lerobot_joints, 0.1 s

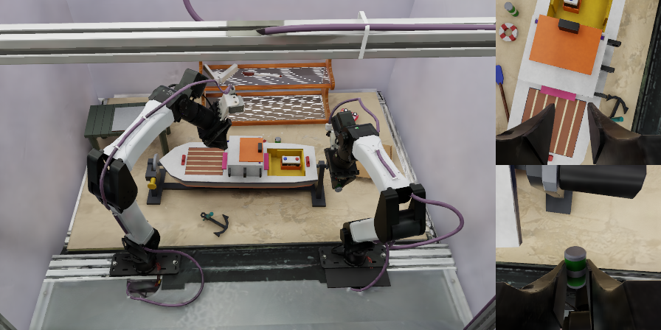R joints 11 60 54 -66 0 6, 181 -268 141, 32 5 -95, 9 -100 -2, 21. L joints -32 83 89 -60 31 35, 252 67 266, 16 -70 -69, -98 -20 -2, 36. Camera -638 29 1172, 66 -2 -75, -4 -100 0
{"right_j1.pos": 10.8, "right_j2.pos": 59.8, "right_j3.pos": 54.5, "right_j4.pos": -65.5, "right_j5.pos": 0.2, "right_j6.pos": 5.8, "right_grip.pos": 24, "left_j1.pos": -32.0, "left_j2.pos": 82.5, "left_j3.pos": 89.4, "left_j4.pos": -59.9, "left_j5.pos": 30.7, "left_j6.pos": 35.3, "left_grip.pos": 41}

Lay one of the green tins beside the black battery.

{"right_j1.pos": 19.9, "right_j2.pos": 65.2, "right_j3.pos": 63.1, "right_j4.pos": -68.3, "right_j5.pos": 5.6, "right_j6.pos": 17.5, "right_grip.pos": 0, "left_j1.pos": -26.1, "left_j2.pos": 77.2, "left_j3.pos": 85.2, "left_j4.pos": -65.0, "left_j5.pos": 34.5, "left_j6.pos": 40.5, "left_grip.pos": 42}
